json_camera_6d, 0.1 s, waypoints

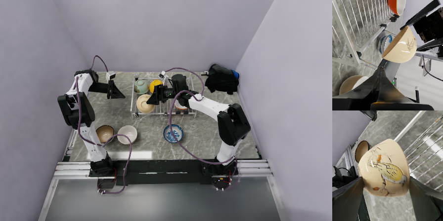R -80 -62 807, -93 -3 36, 36 -27 89, 73. L -252 -87 836, 90 8 42, 41 -41 -81, 0. Camera 855, 2 -51 -86
{"right": {"position": [-0.080, -0.062, 0.807], "rotation": [-0.071, -0.962, -0.265, 0.356, -0.273, 0.894], "gripper": 0.073}, "left": {"position": [-0.252, -0.087, 0.836], "rotation": [-0.109, -0.909, 0.403, 0.413, -0.410, -0.813], "gripper": 0.000}}

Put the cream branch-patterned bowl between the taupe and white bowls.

{"right": {"position": [-0.052, -0.061, 0.789], "rotation": [-0.157, -0.607, -0.779, 0.170, -0.793, 0.585], "gripper": 0.050}, "left": {"position": [-0.218, -0.076, 0.782], "rotation": [-0.028, -0.917, 0.397, 0.498, -0.357, -0.790], "gripper": 0.000}}
